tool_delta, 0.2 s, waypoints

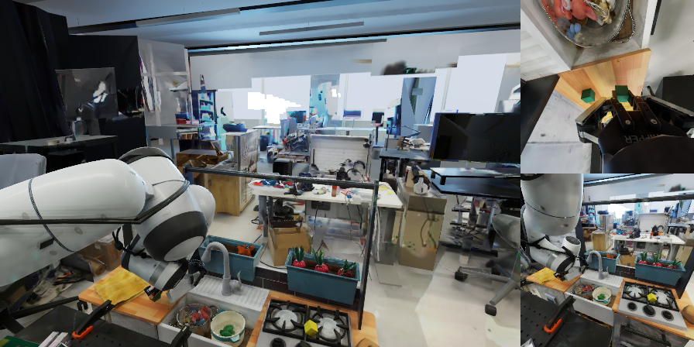R -394 682 793, -48 84 26, -52 -3 -85, 30. Camera 840, 0 26 97, 100 0 0

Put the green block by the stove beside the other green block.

R521487517502502498470
